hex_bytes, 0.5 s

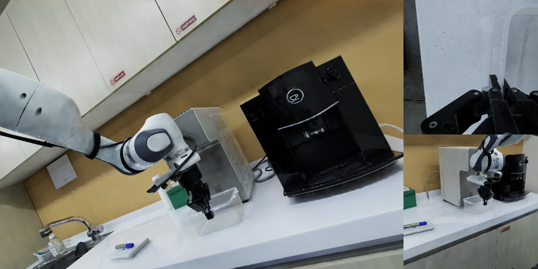R -81 214 622, 2 100 5, 38 -5 92, 6. Camera 273, 2 -3 100, 89 45 0

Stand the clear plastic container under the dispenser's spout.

80D7DA6FB7387FE8056FE
